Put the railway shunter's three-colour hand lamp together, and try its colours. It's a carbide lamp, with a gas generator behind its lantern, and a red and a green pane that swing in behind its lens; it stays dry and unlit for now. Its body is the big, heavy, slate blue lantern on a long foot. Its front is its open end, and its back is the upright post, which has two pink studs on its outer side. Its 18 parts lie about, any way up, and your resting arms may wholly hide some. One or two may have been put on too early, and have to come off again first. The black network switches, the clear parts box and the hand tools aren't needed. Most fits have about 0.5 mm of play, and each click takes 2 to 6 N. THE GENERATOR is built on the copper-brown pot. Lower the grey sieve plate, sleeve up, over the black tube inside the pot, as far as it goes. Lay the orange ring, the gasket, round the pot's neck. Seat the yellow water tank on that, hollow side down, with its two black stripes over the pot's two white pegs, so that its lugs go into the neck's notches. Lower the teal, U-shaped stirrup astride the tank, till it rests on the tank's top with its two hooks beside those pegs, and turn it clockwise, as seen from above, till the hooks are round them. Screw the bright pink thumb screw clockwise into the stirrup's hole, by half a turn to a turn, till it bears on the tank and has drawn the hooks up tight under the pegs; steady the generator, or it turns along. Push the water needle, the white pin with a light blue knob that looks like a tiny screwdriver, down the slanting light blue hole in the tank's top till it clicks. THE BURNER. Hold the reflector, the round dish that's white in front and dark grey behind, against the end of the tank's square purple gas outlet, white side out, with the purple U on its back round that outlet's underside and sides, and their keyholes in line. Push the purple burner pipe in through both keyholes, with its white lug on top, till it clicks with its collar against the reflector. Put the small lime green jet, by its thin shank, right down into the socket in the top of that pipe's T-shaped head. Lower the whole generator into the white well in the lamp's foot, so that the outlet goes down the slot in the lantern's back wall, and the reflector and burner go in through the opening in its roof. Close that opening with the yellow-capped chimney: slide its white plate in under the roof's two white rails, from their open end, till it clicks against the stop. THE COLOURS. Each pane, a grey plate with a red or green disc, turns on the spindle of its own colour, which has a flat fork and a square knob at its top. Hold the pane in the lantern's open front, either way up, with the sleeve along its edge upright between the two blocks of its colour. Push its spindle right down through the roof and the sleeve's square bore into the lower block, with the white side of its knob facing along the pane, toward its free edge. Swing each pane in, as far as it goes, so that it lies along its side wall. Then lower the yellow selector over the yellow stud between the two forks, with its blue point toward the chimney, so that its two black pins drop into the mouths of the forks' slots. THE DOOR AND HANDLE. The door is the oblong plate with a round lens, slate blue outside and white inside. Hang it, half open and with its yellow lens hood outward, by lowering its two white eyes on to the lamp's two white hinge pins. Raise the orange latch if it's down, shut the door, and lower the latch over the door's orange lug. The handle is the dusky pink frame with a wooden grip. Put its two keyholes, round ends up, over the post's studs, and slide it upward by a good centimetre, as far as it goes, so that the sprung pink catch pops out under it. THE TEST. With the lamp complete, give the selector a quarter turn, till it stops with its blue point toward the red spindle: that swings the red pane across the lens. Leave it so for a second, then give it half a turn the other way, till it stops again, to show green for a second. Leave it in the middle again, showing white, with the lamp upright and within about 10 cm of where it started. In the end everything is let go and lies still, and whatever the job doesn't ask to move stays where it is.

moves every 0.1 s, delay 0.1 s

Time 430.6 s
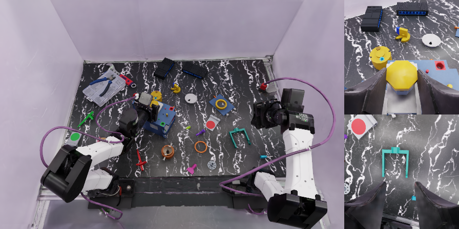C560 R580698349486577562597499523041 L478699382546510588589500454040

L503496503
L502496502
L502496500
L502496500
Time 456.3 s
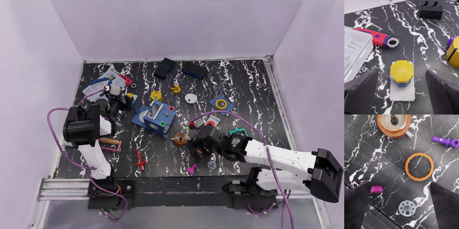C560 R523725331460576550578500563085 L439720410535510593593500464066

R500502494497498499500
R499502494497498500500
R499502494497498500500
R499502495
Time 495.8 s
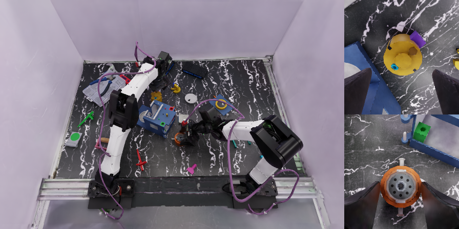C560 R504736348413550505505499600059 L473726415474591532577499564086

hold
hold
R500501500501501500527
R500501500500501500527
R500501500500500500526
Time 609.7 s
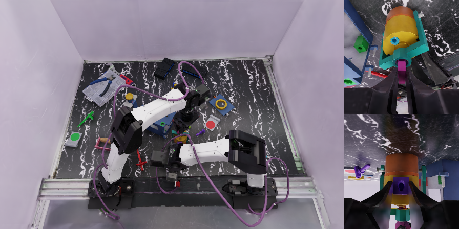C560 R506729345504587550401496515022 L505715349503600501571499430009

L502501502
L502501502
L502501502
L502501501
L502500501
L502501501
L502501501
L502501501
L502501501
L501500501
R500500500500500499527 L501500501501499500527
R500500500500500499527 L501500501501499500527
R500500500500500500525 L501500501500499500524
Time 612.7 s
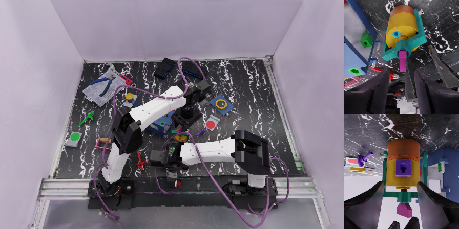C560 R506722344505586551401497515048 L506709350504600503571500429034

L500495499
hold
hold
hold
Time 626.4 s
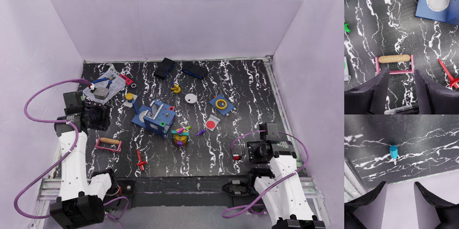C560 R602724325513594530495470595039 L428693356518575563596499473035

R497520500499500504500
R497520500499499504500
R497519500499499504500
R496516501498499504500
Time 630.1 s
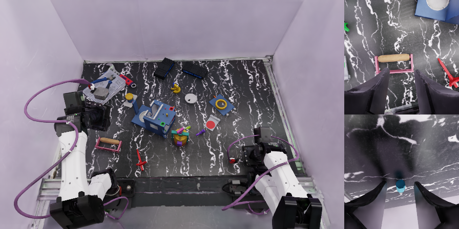C560 R602741326511596524494476597039 L428694355519576562596499473035

hold
hold
R499500500500500500461
R499500500500500500461
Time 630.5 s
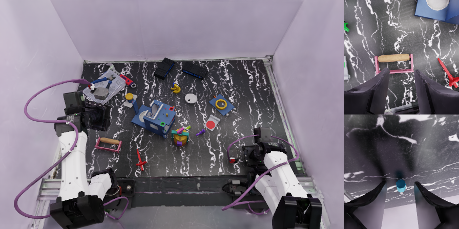C560 R602741326511596524495476597032 L428694355519576562596499473035

R500500500500500500474
R500500500500499500488
R500500500500499500488
R500500500500499500487
R500492500
R500485500
R500478500
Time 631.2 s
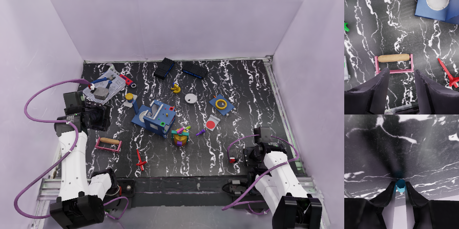C560 R602741326511597524496477597013 L428694355519576562596499473035

R500471502
R500475504
R499483502
R499490500
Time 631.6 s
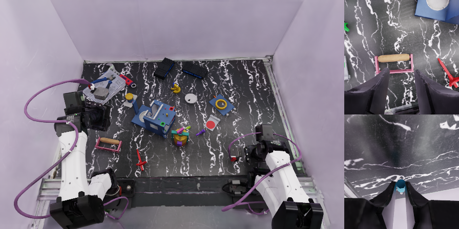C560 R602736326511596524496476597013 L428694355519576562596499473035

R499492500
R500491502
R500491504
R500492504
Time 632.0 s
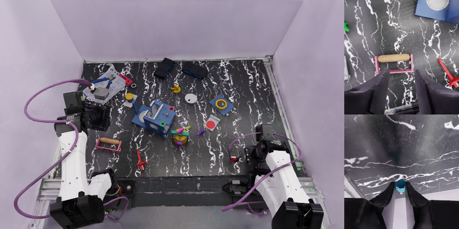C560 R602736325511597523496478597013 L428694355519576562596499473035

R500495503
R500498501
hold
hold
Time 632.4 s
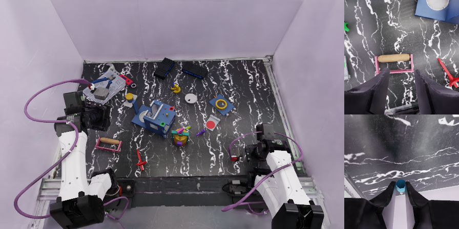C560 R602734326511596524495477597013 L428694355519576562596499473035

hold
hold
R496492507502502503490 L506492502502502499500
R491485512504503506490 L511483504504505497500
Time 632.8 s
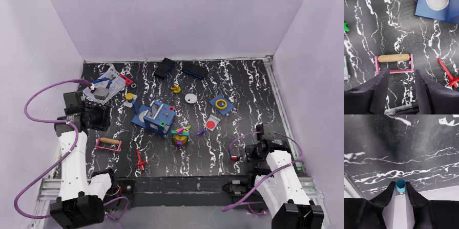C560 R602734326511596524494477597013 L428694355519576562596499473035

R482480522507505511490 L523479507508510495500
R474482527508507516490 L533478509511514492500
R474489523506507517490 L534484508510514491500
R470491526506507519490 L537486508512515490500
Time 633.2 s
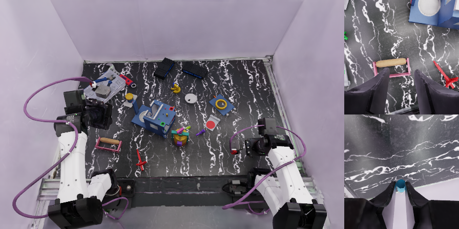C560 R598728332505595530499470595013 L433689356525572565594498466035

R467491531508508521490 L538489508514516489500
R469491529508507519490 L536494507512515490500
R465490532508507521490 L537496504511516489500
R462488533508507523490 L539496504512517489500
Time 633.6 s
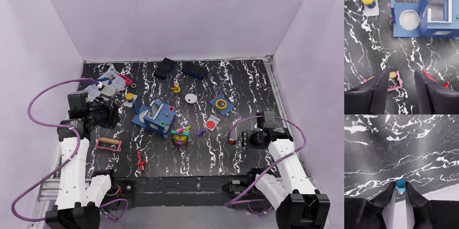C560 R591726339492594534509466594013 L442686357538562568589495454035

R464489531507506521490 L535497503511516490500
R461487533506505523490 L537497500511517490500
R458486533506505524490 L538496499512518489500
R461487530505504523490 L535497498510517490500
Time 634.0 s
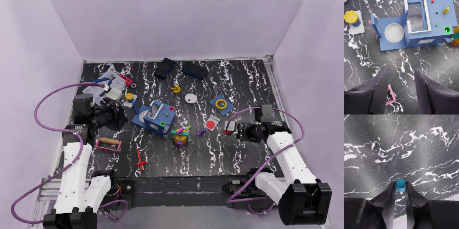C560 R582725346479590538519466592013 L450686357552553567581494442035

R457484530505504524490 L536499494510518490500
R455484530504503525490 L536498492511519490500
R457484527503502523490 L533500491510517490500
R455483527503501525490 L534501488510519490500
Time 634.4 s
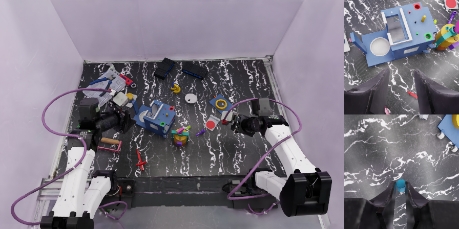C560 R572723353464584541528468591013 L459687354566543562571494430035

R452481526502501526490 L534502486511520490500
R456482523501501524490 L531502487510518491500
R452480523500499525490 L531507482510519490500
R450479522499499526490 L531509479510520490500
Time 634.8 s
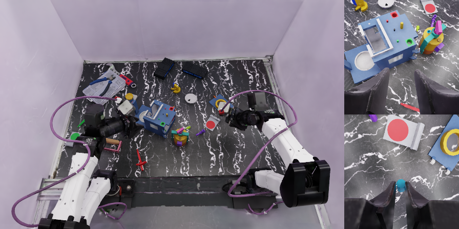C560 R561720359450576541535474590013 L467689350577533554559495419035

R455480519499498524490 L527509481509518491500
R451479517498497525490 L523512483507516493500
R449477516497496526490 L518512486507513494500
R454478513498495523490 L514514489505510495500
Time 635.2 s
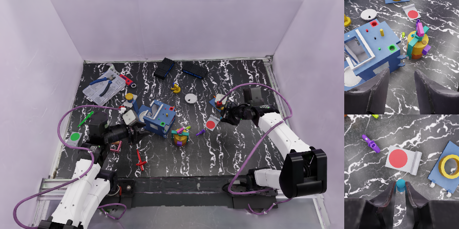C560 R550717364437567539539484591013 L474692344586524545546498411035

R452477511496494524490 L510509491503508496500
R450475509495493525490 L507501495503506497500
R457478507496493522490 L506498496502504497500
R454477504494491523490 L505501496501504498500
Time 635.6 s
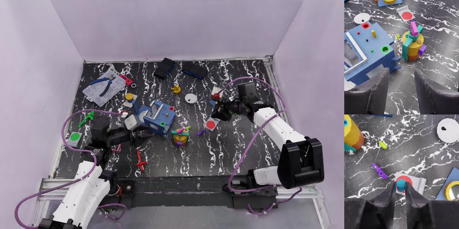C560 R538714368425557534538495592013 L475695343589520541542500409035

R452476501492490524490 L504502496500503498500
R447474499490487526490 L504504496499503499500
R445474495488484526490 L503504496499503499500
R448476490487483525490 L502502497
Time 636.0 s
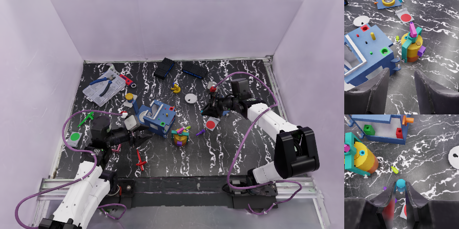C560 R526711368414544524531510595013 L476695342590519540540501409035

R451476486487481524490 L501501498
R455480480487480522490 L501501500
R461483478488480520490
R470485480490483516490
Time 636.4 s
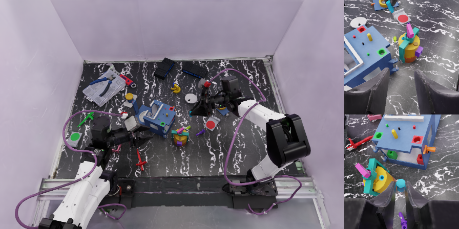C560 R514708366405531509517526595013 L476695341591518538539500408035

R478490481493486513490
R484494482495488510490
R488498482496490508490
R491502482496492506490
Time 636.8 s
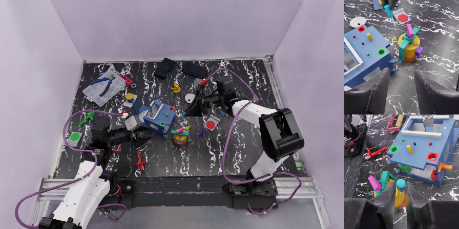C560 R507705363402519495502534594013 L477695341591518538539500408035

R494507482496493504490
R496509483497495502490
R496512484497495502490
R496514483497496501490
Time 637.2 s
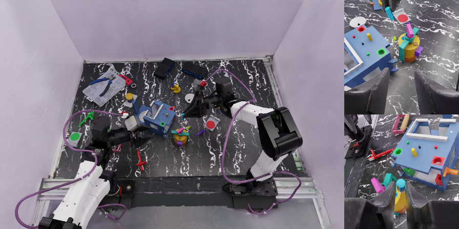C560 R506706361402516493499535594013 L477695341591518538538500408035

R496514484497496501490
R497511486498496501490
R497507488498496501490
R498506489498497501490
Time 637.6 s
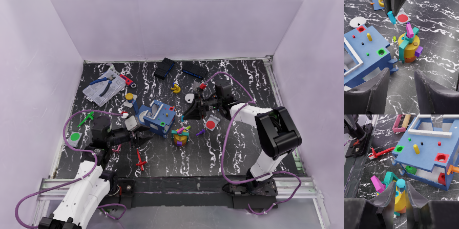C560 R505708360402516492498535593013 L477695341591518538538500408035

R498506488498497501490
R498506488498496501490
R498505489497497501490
R498502493498497501490
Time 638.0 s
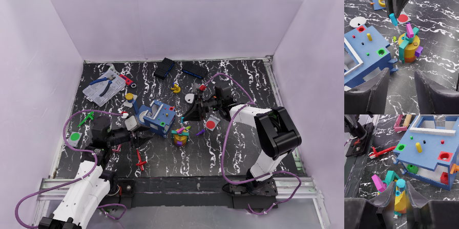C560 R505709358402515491497536593013 L477695341591518538538500408035

R499501496
hold
hold
hold
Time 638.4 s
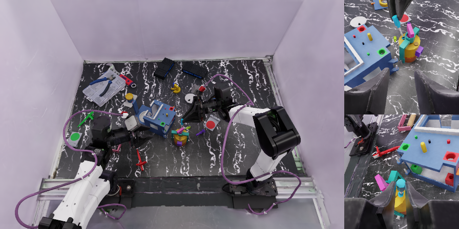C560 R505709357402514488494537593013 L477695342591518538539500408035

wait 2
R500501500500501499490
R500502500500502499490
R500503499499503499490
R500504500499504498490
R500501502500504499490
R500500502500503499490
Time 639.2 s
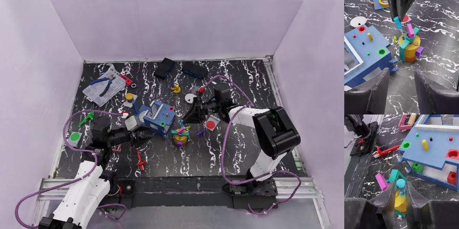C560 R505710356402515489495538592013 L477695342591518538539500408035

hold
R500498502
R500498502
R500498501
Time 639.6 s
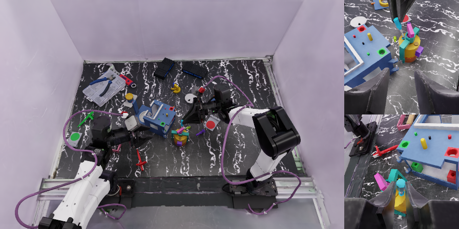C560 R505711356402515490497539592013 L477695342591518538539500408035

R500497501
R500497501
R500496501
R500497501
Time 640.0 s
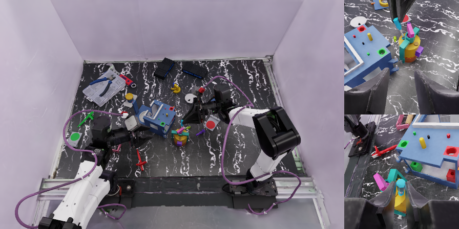C560 R505711356402516491498539592013 L477695342591518538539500408035

R500498500
hold
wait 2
R500499501500504499490
R500499501500508497490
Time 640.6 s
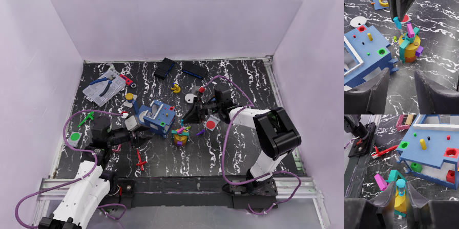C560 R505710356402515491498539592013 L477695342591518538539500408035

R500499501500511496490
R499498502500512495490
R499500503499510496490
R499503504498507497490
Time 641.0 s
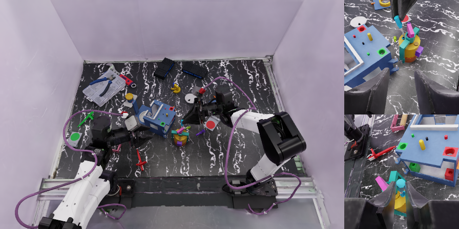C560 R504709356402518498505537593013 L477695342591518538539500408035

R501506503497504498490
R501506502497502498490
R501505501497501499490
R500505501497501499490
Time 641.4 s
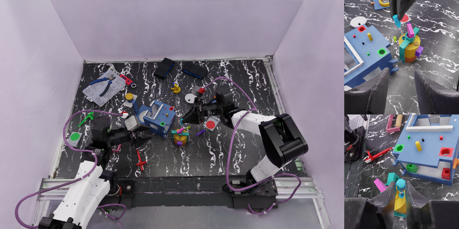C560 R504709357402520503511537592013 L477695342591518538539500408035

R500505501
R500505501
R500505500
R500504500
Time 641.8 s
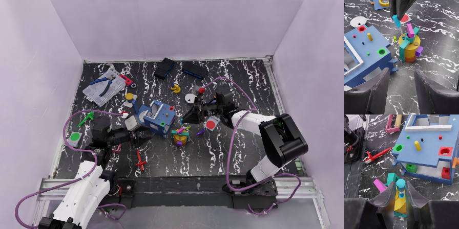C560 R504709357402520504511538592013 L477695342591518538539500408035

R500504500
R501503500
hold
hold
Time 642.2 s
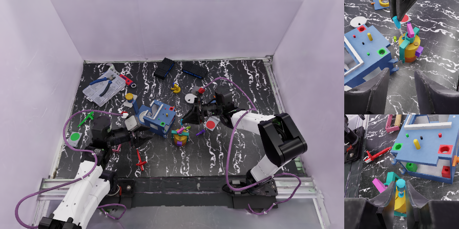C560 R504710357402520504512539591013 L477695342591518538539500408035

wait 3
R501500501
R501501500
hold
R500501499
R500502498
R500502498
R499502499
hold
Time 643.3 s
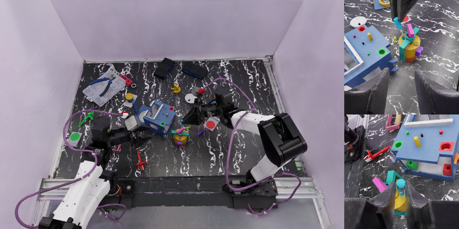C560 R504710356402521504512540591013 L477695342591518538539500408035

R499502500
hold
R499501500
R499501499
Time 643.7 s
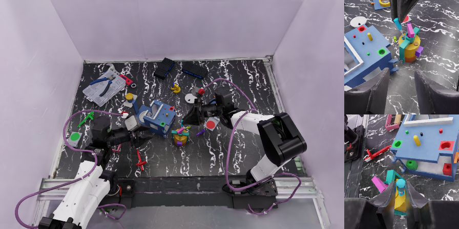C560 R504711356402521504512540591013 L477695342591518538539500408035

hold
R499502499
R499502499
R499501499
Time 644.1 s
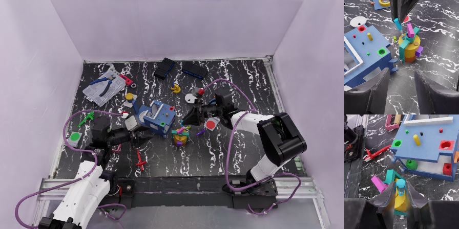C560 R504711356402521504512539591013 L477695342591518538539500408035

hold
hold
hold
hold
R499503498
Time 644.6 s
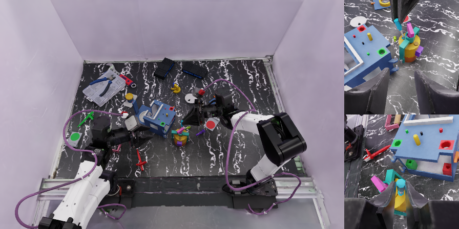C560 R504712356402521504512539591013 L476695342591518538539500408035

R499506497
R499508496
R499509496
R498508496
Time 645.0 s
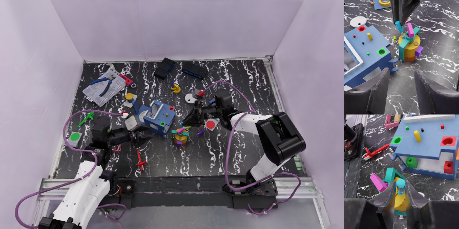C560 R504713356402521504512539591013 L476695342591518538539500408035

R498507496
R498506497
R498507497
R498508496
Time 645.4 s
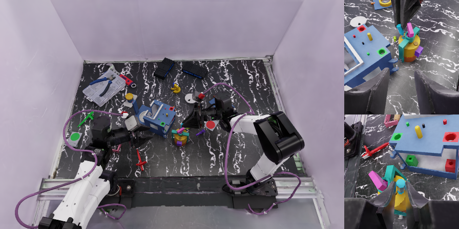C560 R504716355402520504511538592013 L476695342591518538539500408035

R498507497
R498505498
R498502499
hold
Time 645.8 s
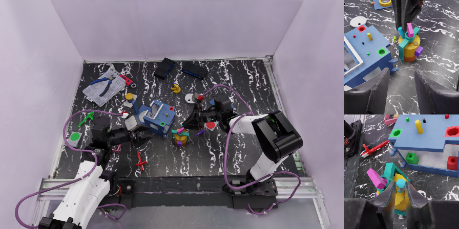C560 R504717354402520504512539591013 L476695342591518538539500408035

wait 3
R499500499500500500514
R499500499500500500506
R499500499500500500505
hold
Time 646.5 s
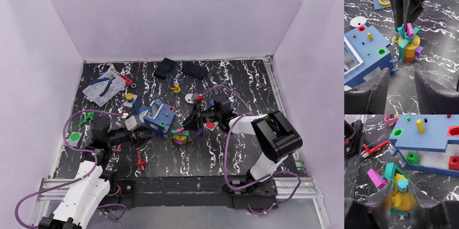C560 R503718353402521503511539591020 L476695342591518538539500408035

R501498502
R501498502
R501498502
R510497503
R516496503
R520495503
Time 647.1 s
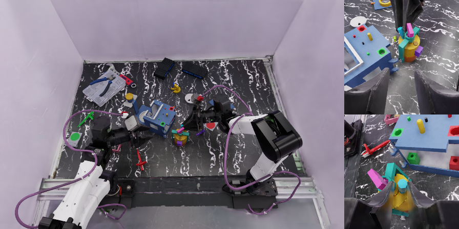C560 R504718353402521504512540591018 L476695342591518538539500408035

R519494500
R516492498
R514492495502497501500
R513493495502497501500
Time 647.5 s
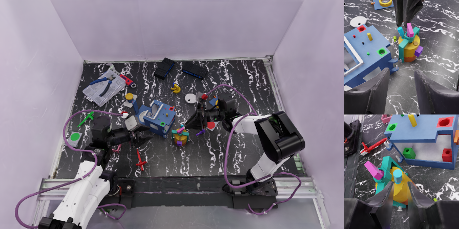C560 R508718355402521506514541590018 L477695342591518538539500408035

R514493495502497501500
R513493495502497501500
R513493495502497501500
R511493495502497501500
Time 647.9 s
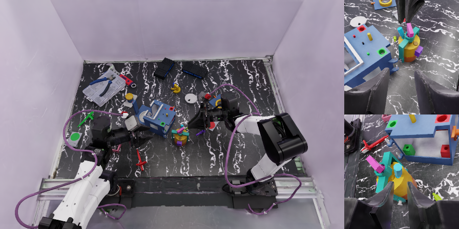C560 R511717355402521506514541590018 L477695342591518538539500408035

R508494495502497501500
R505494495502497501500
R504494495502497501500
R504494496502498501500
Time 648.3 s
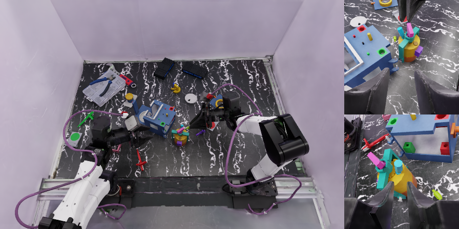C560 R513717354402522505514541590018 L477695342591518538539500408035

R503494496502498501500
R503494497502498501500
R502497498
hold
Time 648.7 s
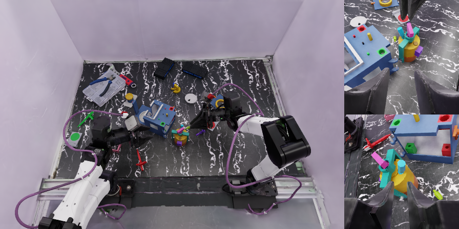C560 R513716354402521504512539591018 L477695342591518538539500408035

hold
hold
hold
hold
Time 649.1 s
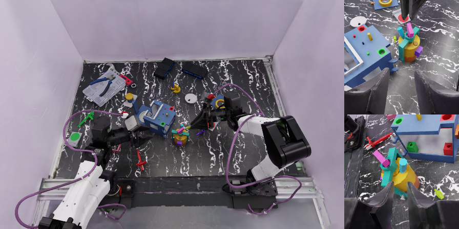C560 R514716353402521503511540591018 L477695342591518538539500408035

R502489506496503496540 L496490504499497501500
R505477511491505493540 L493481509498494502500
R497471514487508489540 L483473519495488504500
R489471515485510486529 L475467527494482507500
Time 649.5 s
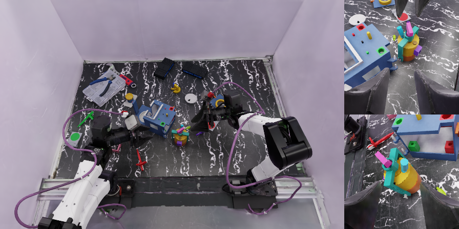C560 R514714353403523502512543589057 L476695341590520538539498408035

R490488507486509487525 L477478523495484506500
R486497502481510485513 L473488519492482508500
R484498501480513484500 L469494517490481509500
R479491504480515482500 L461492520489477511500
